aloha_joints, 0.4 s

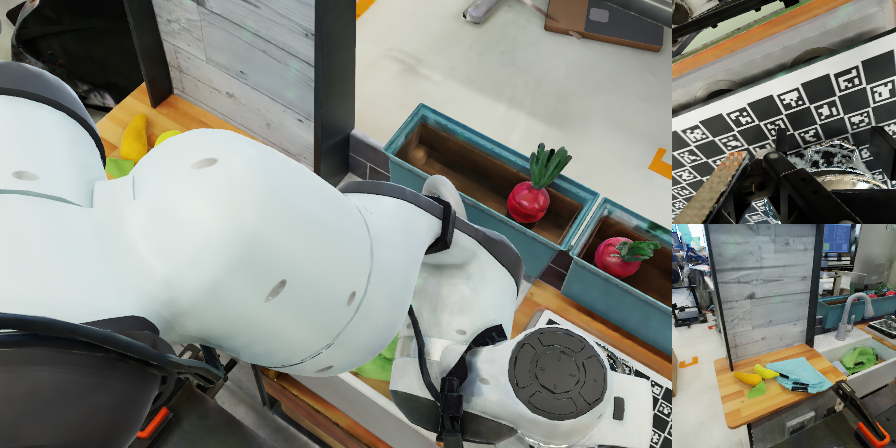R joints -35 63 -3 -87 34 165 -47, 568 -460 63, 28 -10 -95, 35 94 0, 60. Camera 235 -401 876, 42 32 -85, 60 -80 0
[-0.607, 1.101, -0.055, -1.523, 0.593, 2.884, -0.826, 0.71]

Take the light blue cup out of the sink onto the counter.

[-0.593, 0.942, -0.061, -1.694, 0.592, 2.880, -0.831, 0.71]
